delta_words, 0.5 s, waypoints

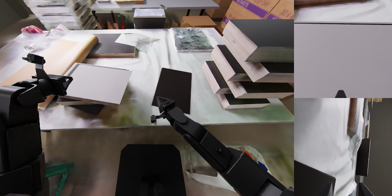R 63 442 256, -48 24 84, -10 -97 21, 23. L -342 303 282, 14 50 86, 99 1 -17, 0. Base. Camera 564, -1 86 52, 100 1 0

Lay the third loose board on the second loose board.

R left 90 up 13 away 55 tipaway 8 ccw 32 tipleft 7 open 1 L right 0 tipaway 0 open 1 B500500501
